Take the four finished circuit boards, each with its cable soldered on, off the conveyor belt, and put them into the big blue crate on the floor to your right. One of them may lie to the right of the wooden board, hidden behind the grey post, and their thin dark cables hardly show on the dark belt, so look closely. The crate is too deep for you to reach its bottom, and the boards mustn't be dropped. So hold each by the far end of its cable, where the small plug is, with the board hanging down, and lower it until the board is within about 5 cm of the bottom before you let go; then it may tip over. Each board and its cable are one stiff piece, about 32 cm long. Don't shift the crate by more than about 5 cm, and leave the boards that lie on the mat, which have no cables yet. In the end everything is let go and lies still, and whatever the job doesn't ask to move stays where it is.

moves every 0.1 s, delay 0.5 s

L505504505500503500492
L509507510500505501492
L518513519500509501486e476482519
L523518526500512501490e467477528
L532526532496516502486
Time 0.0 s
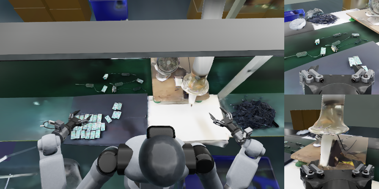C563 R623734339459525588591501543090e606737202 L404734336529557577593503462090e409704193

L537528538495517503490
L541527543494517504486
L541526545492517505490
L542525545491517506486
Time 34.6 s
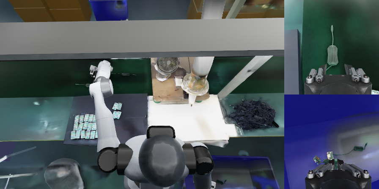C563 R653902214529594520594477474008e590753211 L388780424445583509512497599049e444669343

R501499499
R501499499
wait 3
R500500499500500500536 L495502499
R500500500500500500536 L490504499
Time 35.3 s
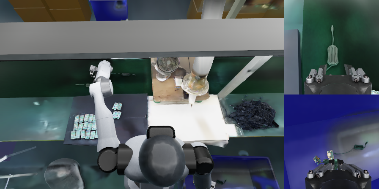C563 R653903214529594519594477473008e590754212 L388781424445583509512497599049e444669343

R500500500500500500529 L483509500499500498500
R500500500500500500510 L479511500
R499492499 L477513500500500499500
R498484499 L481515502
R495469499 L484516502
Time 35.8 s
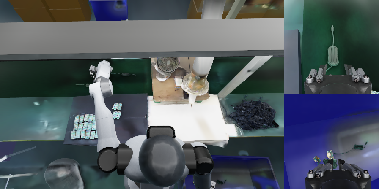C563 R653903214529594519594477473024e590754212 L387781424445583508511497599049e443670343

R495459500 L489515503
R497457501e488462461 L492513503
R497460503e495462467 L493511502
R495471502 L495508502
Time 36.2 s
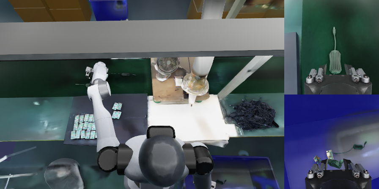C563 R653901213529594518594477473043e589752208 L379786423447585508512498599049e439676342

R496479502 L497506502
R497490502 L498503501500500499460
R499496501e503494496 L499501500499500499460
Re504496498 L500500501500500500463
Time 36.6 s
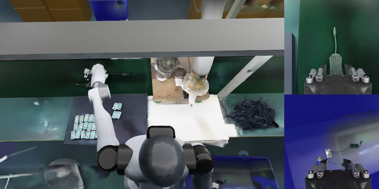C563 R652886211529594518593477472043e582740194 L374792423447584508512498599049e437684342

L501500502500500500477
L502500501500500500477
L502500501501500500477
L502500501
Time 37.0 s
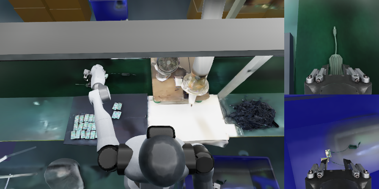C563 R651879212529594519593477473043e581733189 L373794424447585507512499599031e437688342

hold
hold
hold
hold
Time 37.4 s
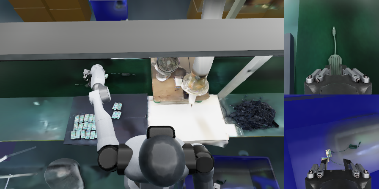C563 R651879211529594519594477473043e582732188 L372794424447585507511499599024e437689342

hold
L500492500
L501484499
L504469499500499499490
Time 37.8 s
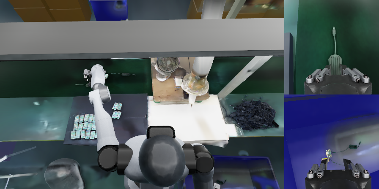C563 R651879212529594519594477473043e582732188 L373794424447585508512498599024e437688342

Re511493498 L507460498501498499490
R497495505502499501500e514487494 L520454490502492495490
R493490508502496503500 L534454480503486490490
R488481516505495505500 L546459474504482486490
R486473524507494506500 L551465470505480485490
R483463530509492507500e515464486 L555471467504479484490
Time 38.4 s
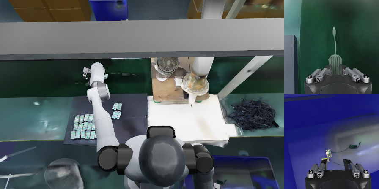C563 R651879212529594519593477473043e583731188 L375786423448585507511498599024e437679342

R481457537511490508500e519460487 L557473466504480482490
R476454539511489509500 L557474467504480482490
R473453540512489510500 L557475467504479482490
R476451541512489509500 L558478468503479481490
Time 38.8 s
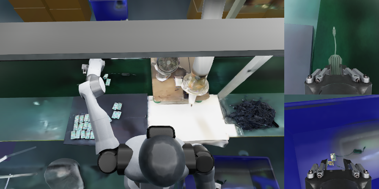C563 R647873217522594525596483477043e587725185 L389769416460592502488492599024e435657337

R478451540511490508500 L557480467502480480490
R476451540511490509500e517468498 L557482468501480481490e486475469
R475450540511489509500e518471500 L556484468501480481490e492476471
R474451539511489508500 L549489469499481482490
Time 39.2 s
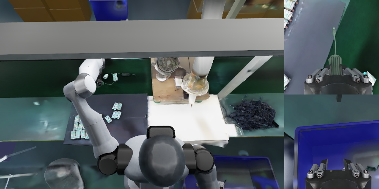C563 R637856231505591542600499490043e592711180 L413758403483599500455493589024e428639325

R474451539511490508500 L549493468497480481490
R475451539511490508500 L551496472496480481490e491492482
R475451540511490508500 L553497473495481481490e501489487
R475451540511490508500 L546502474493481483490
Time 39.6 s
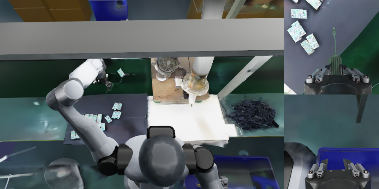C563 R627835247485582555599513507043e596699179 L438750392512599503429506570024e420630312

R475450540511489508500 L546504474492481483490
R474450539512489508500 L546504474490482483490e500500499
R474451540512490508500 L546504473487483483490e502501503
R474451539511490508500 L543504474485483485490
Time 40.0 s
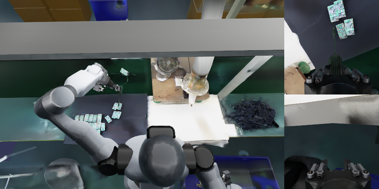C563 R615815262466570563594522525043e601691179 L460747382538592509416531545024e415626303

R474450540511490508500 L543504473484483485490
R474451540512490508500e513509507 L543501473483484485490
R473451540512490508500e515512508 L541500473482486486490
R474450541512490507500 L539497475481487487490
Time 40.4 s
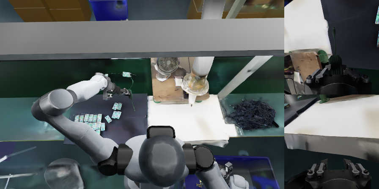C563 R604795278448555566585528544043e606688181 L480748373559580512419557516024e414625301

R473450541512490507500 L538496475479487487490e494513509
R473450540512490507500 L537495475478488487490e491516509
R473449539512490507500 L536492475478488486490
R474449538511490507500 L535491476478489487490
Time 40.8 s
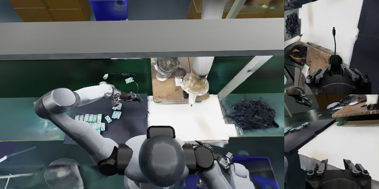C563 R593775293433538564574529561043e611689185 L498748364573567512435574481024e415627304

R474449538511490507500e534512530 L534491475477490488490
R476454533510491506500e532510530 L530491478479491490490e489520507
R479459529509493505500 L527492479481492491490e482524504
R484466524507495505500 L523490484485493491490
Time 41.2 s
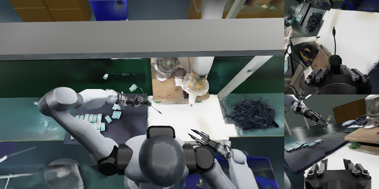C563 R582755308421520558561524575043e620695191 L513746356583554511458574447024e414632309

R486471520506495504500 L519492486488495493490
R490480515503497503500 L513494491491496495490e489516502
R492486511502498503500 L510496492494498497490e486517499
R496493506 L505496496497499498490
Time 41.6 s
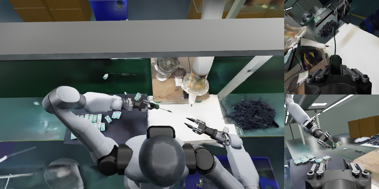C563 R572735322412506548548516586043e631700202 L526743349590543510481559421024e413637313

R499498503 L503497498
R500499502
R500499502
hold
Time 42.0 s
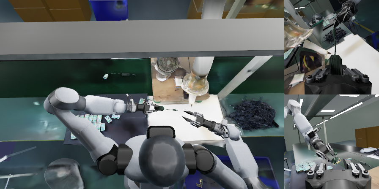C563 R567725329409499542542511590043e637703210 L533741344593536511492546412024e409643314

hold
hold
hold
hold
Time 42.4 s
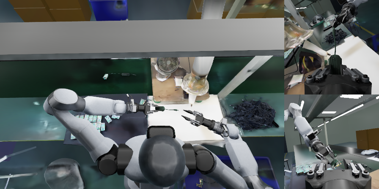C563 R566724330409497542541511590043e638703212 L534740344593535510493545411024e408645314

R494500503
R488500506
R480499508
R475499510
R476498508500499500493
R479498507500499500493
R485499505500499500491
